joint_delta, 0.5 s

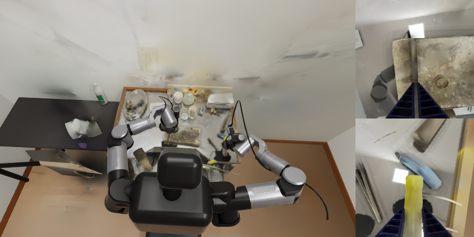R joints -53 -102 59 -123 -77 45 -56, 387 -342 47, 46 10 -88, 22 -97 1, 25. L joints -87 36 -63 -80 76 89 32, 448 46 46, 17 -1 -98, -10 -99 0, 6. Camera -116 -13 1169, 52 1 -86, 5 -100 2

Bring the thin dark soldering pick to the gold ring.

R501499501496503498501521 L465471513465533551421494
